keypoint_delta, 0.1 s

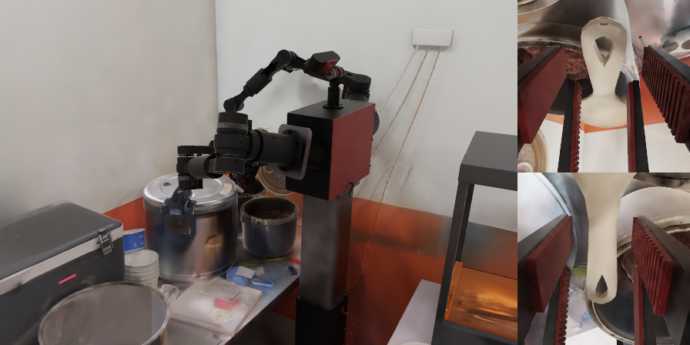R -101 779 1978, 8 98 -20, 93 0 36, 40. L -86 784 1939, -22 78 59, -93 1 -36, 53. Camera 1045, 0 34 94, 100 0 0

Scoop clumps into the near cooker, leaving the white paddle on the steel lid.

R500499502536500515462500486 L499503502497500499505500501
